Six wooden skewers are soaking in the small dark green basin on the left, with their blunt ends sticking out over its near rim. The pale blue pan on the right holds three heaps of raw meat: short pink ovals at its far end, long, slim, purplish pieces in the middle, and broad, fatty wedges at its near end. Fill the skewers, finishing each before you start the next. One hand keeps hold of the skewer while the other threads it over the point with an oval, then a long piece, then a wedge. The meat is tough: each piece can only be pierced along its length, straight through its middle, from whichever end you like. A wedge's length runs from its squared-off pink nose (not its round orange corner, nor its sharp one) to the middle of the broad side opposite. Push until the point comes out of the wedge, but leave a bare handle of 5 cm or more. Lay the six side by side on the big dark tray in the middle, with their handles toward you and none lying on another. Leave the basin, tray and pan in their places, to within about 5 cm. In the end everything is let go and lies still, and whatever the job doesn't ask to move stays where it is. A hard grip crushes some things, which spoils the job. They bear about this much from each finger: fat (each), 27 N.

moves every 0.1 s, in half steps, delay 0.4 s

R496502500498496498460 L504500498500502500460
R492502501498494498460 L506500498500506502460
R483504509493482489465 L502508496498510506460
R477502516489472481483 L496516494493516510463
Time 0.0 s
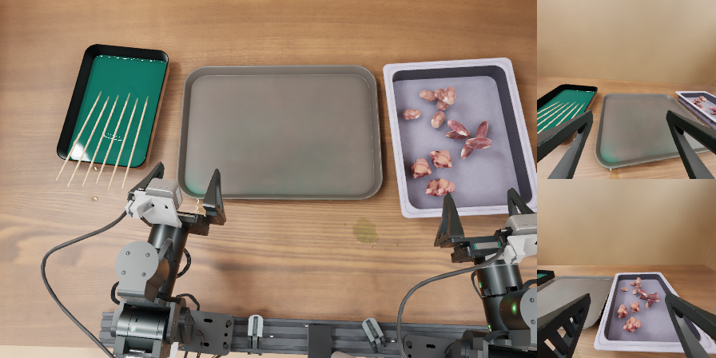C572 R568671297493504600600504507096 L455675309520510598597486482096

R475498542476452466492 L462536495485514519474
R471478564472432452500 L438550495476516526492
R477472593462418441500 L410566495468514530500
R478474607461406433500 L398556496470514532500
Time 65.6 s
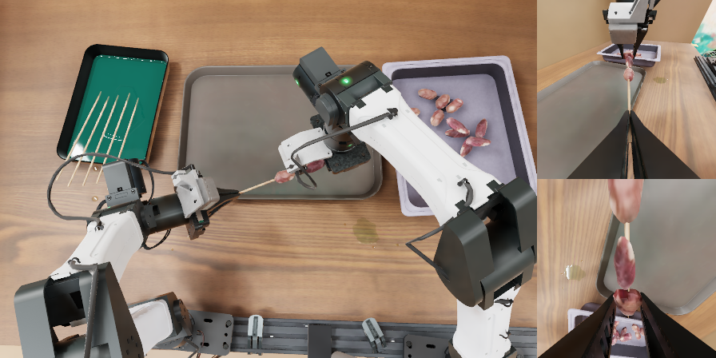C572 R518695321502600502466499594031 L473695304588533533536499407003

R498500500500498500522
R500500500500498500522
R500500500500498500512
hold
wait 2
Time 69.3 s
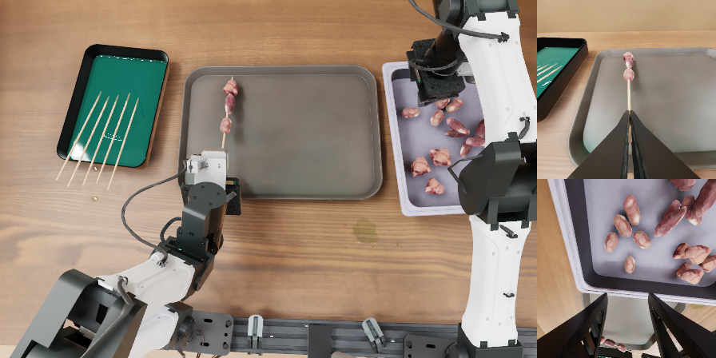C572 R558697354492600500516502401052 L463706321505552585600499495003

R516502497500506498500 L486502501502492502498
R514500499 L486502501502492502498
R510492501 L486502501500492504498
R504486502 L488502501500492504498
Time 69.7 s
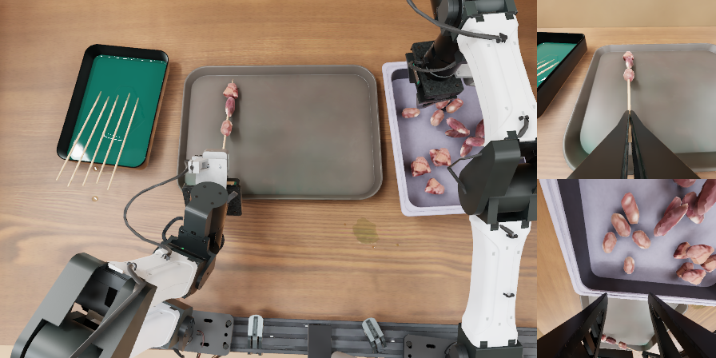C572 R558698353491600499515501401052 L463708321505552585600498495003

R500486502 L488500501502492502498
R500486502 L488500501502492502498
R500486502 L490502501
R500488502 L494502500
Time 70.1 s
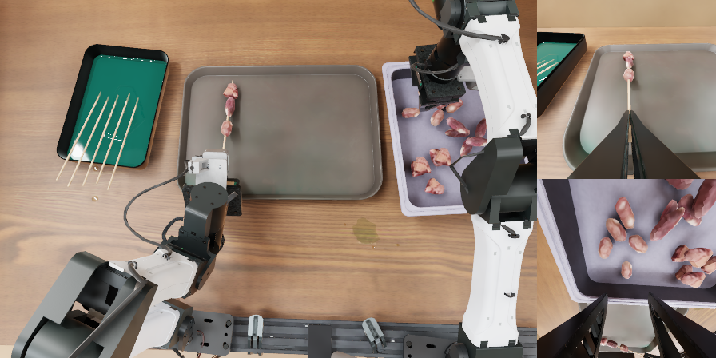C572 R560700353491600498513499401052 L463708321505552585600498495003

R502492502
R502498500
hold
L502500500500502500518
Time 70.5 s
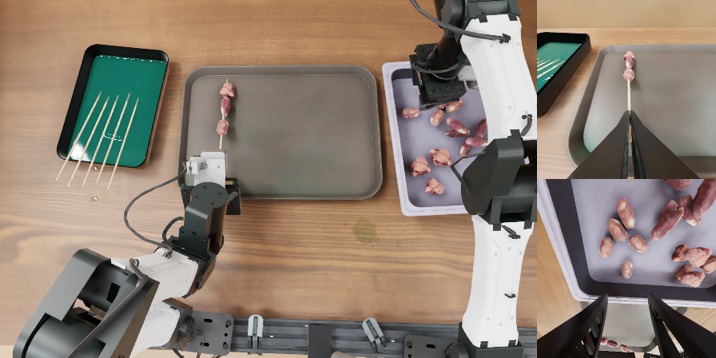C572 R560699353491600499512500401052 L462708321502552586600499498003

L502500500500502500518
L504500500500502500513
hold
hold
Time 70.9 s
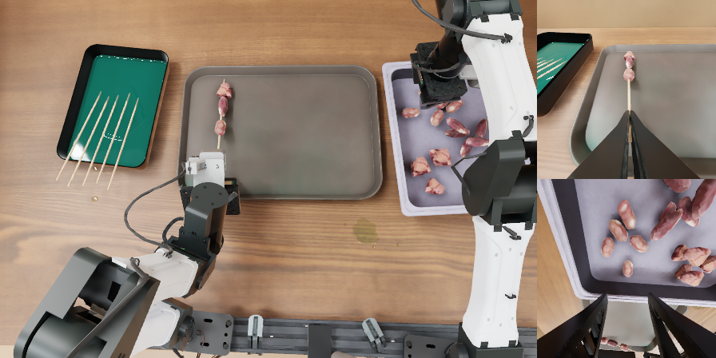C572 R560698353492600500512501401052 L461708321500552586600500500005

hold
L502494502
L504490502502502498500
L510464505504506498500
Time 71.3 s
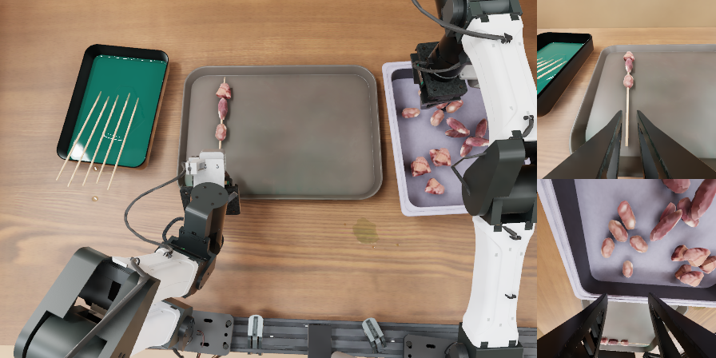C572 R560698353492600500512501401052 L461708321500552586600500500019

L517440507504510496500
L495406516508520497500
L472382528512528495500
L420390526516534499500
L392410518516542503500
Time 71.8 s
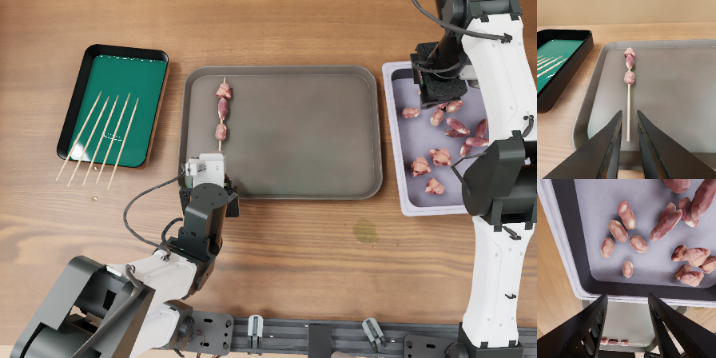C572 R560698353492600500512501401052 L461708319500555584600501499019

L374450496512542507500
L371470482513544509500
L394492474514538507500
L416508474512534505500
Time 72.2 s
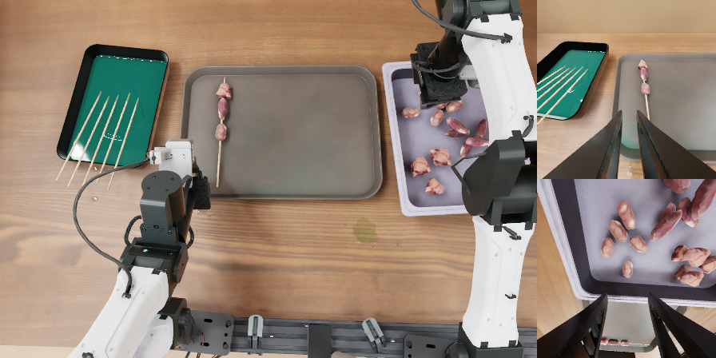C572 R560698353492600500512501401052 L446697321500555584600500500019

L453506488512528505500
L465498505512520505500
L483486515514514507500
L487478515512510507500
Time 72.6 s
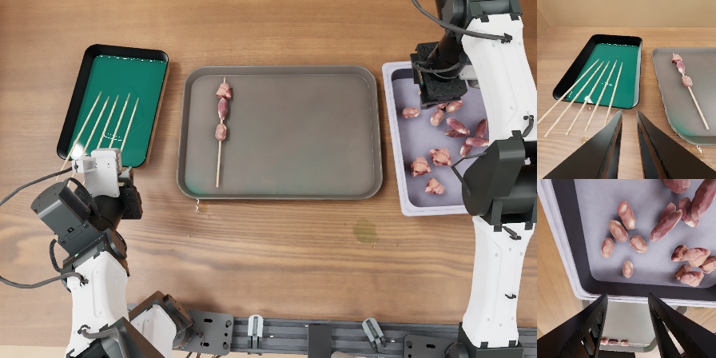C572 R560698353492600500512501401052 L418699315503558581600498498019

L493474514512508505500
L493476514510506503500
L493476514510506503500
L493478512508506503500
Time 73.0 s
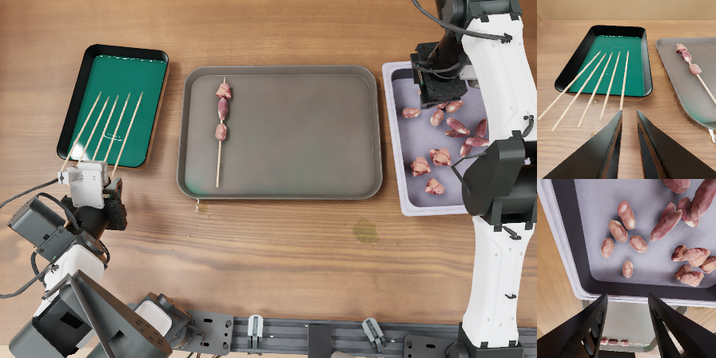C572 R560698353492600500512501401052 L413704313508557581600497492019

L495480510508504503500
L498488506
L500494502
L498496502
